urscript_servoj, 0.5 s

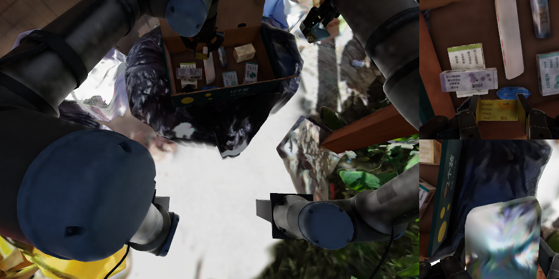R joints -84 -113 -80 -77 95 -23, 656 -351 640, 0 9 -100, 46 -88 -8, 72. L joints -105 -106 -90 -74 96 -15, 549 52 639, 3 9 -100, 0 -100 -9, 43. Camera 72 -2 1202, 27 3 -96, 3 -100 -2
servoj([-1.4725, -1.9701, -1.3961, -1.3388, 1.6662, -0.3959]) # right
rq_move(44) # right
servoj([-1.8279, -1.8492, -1.5629, -1.2940, 1.6700, -0.2649]) # left
rq_move(131) # left

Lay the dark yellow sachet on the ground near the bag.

rq_move(161) # right
servoj([-1.8687, -1.8121, -1.5633, -1.3420, 1.6665, -0.2958]) # left
rq_move(246) # left
